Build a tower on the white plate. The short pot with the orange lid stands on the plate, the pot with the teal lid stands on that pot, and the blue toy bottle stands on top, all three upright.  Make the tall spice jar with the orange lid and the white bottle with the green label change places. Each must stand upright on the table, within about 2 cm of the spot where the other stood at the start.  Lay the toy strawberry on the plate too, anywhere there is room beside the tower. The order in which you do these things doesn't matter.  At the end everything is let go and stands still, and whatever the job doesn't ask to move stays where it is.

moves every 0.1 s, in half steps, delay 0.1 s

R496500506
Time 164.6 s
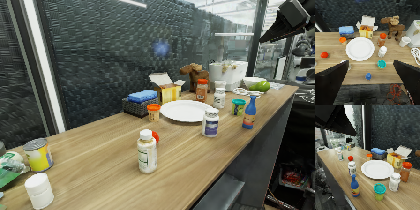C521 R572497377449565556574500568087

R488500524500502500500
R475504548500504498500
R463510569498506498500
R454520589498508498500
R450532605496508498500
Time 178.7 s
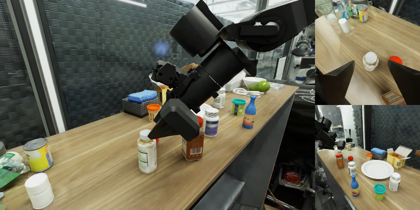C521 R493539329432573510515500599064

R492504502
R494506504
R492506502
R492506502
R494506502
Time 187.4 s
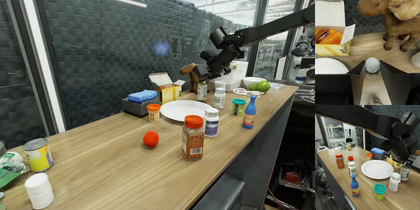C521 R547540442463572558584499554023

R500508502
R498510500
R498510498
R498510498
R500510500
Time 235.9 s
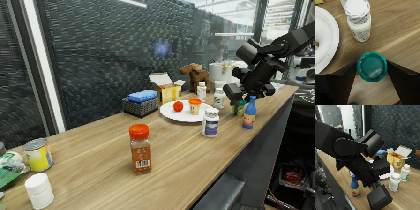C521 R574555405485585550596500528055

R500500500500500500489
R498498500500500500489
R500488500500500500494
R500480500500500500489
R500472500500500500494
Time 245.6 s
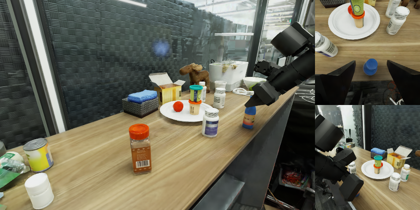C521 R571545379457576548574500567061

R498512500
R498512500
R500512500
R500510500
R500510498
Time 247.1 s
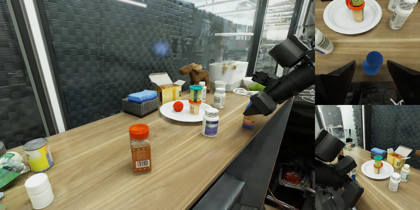C521 R571552379457576548574500567061

hold
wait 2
R498502498500500500494
R496506498500500500494
R498506500500500500489
R500504500500500500489
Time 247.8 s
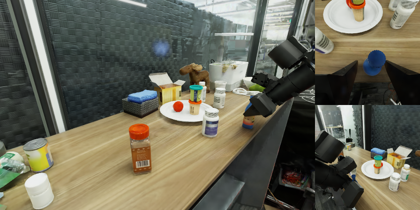C521 R570553378456576548574500568051

R500500498500500500489
R500500500500500500489
R500498500500500500489
R502500500500500500489
R500490500500500500494
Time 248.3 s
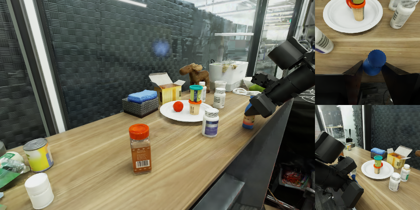C521 R570553378457576548574500568031

R500476500500500500489
R500470500500500500489
R498470500500500500494
R500472500500500502489
R500472500500500502494
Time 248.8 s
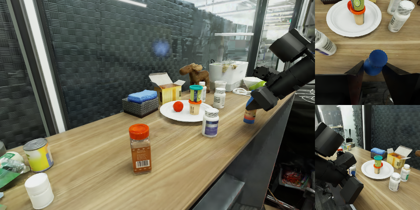C521 R570548378457577548574500568028

R500472500500500500494
R500470500500500500494
R500482500500500500505
R498492500
hold
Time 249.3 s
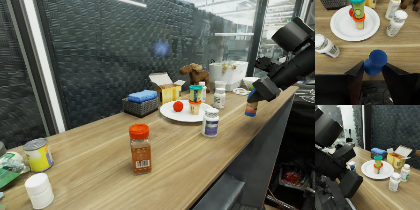C521 R570542379456576548574500568028

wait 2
R498496502
R490488510
R478478520
R465468527
R455460535500498500500
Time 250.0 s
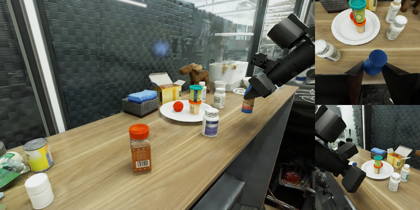C521 R567539381456576548574500568028

R449454541500496502500
R443452543
R439452543
R439452545500496500500
R439456545
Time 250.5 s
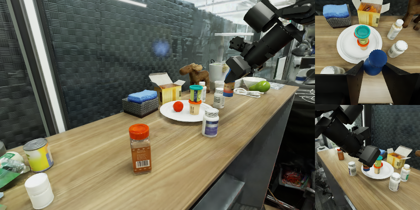C521 R554528392455576547572500569028

R439458541
R443464537500496500500
R447470531
R455474527
R462480523
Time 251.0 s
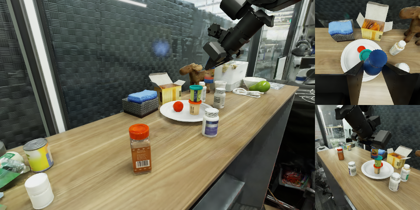C521 R538518402454576545570500571028

R470484517500498500500
R478492512
R486494506
R494498502
hold
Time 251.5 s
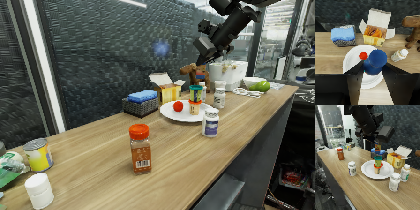C521 R534516405453576545570500572028

hold
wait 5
R496506504
R492510506
R490512506
R492510504
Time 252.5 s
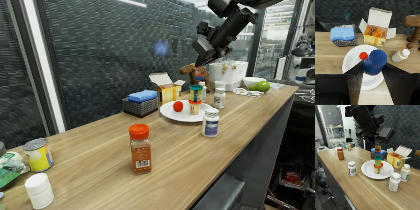C521 R533518406454576545570500572028

R492508502
R494510502
R494512500
R498510502
R498510502
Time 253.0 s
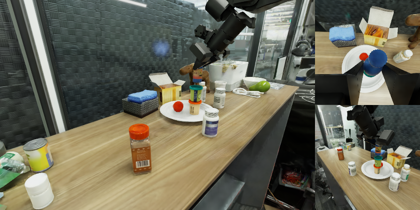C521 R531520406453576545570501572028

R498510502
R498506502
R500506500
R500506500
R500510502
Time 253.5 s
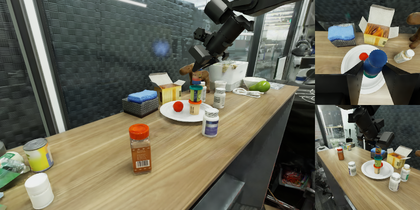C521 R531522407453576545570501572028

R498506502
R500508500
R498510498
R500508500
R500506500
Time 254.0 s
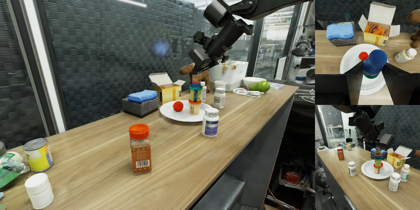C521 R531524407453576545570501572028

hold
hold
hold
R500498500500500500540
R500498498500500500540
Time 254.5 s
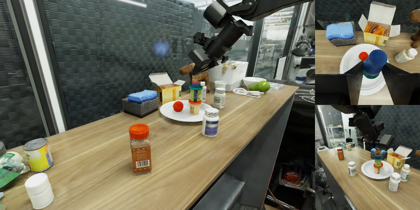C521 R531525407453576545570501572034

R500496498500500500540
R500498500500500500524
R504488498500500500508
R506478494
R504482496
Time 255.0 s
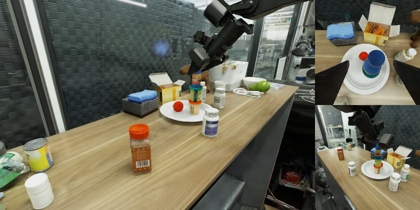C521 R531523406453576545570501572086

R504480494
R506478492
R504484496
R504482496
R506478494
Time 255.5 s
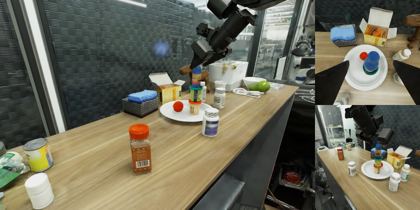C521 R532518405453576545570501572086

R504484496
R504482496
R506478494
R504482496
R506480494
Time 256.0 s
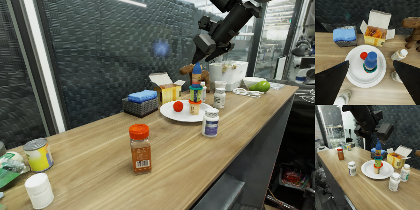C521 R534513404453576545570501572086

R506476494
R504480496
R504484496
R506478494
R504482496
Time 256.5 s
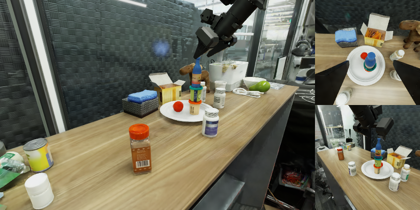C521 R535508403453576545570501572086

R502492498
hold
hold
hold
hold
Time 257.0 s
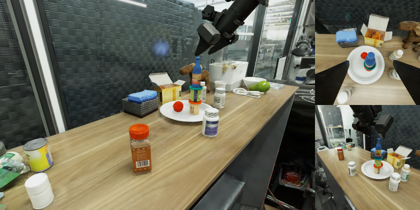C521 R535507402453576545570501572086

hold
hold
hold
hold
hold
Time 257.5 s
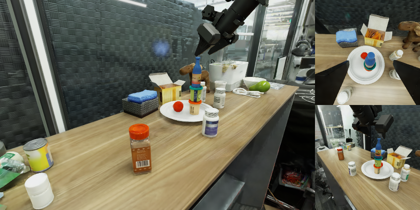C521 R535507402453576545570501572086

hold
hold
hold
hold
hold
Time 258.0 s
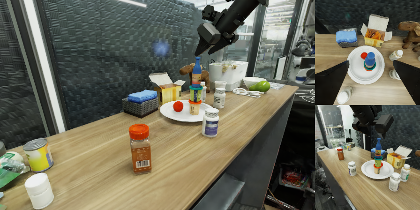C521 R535507402453576545570501572086

done
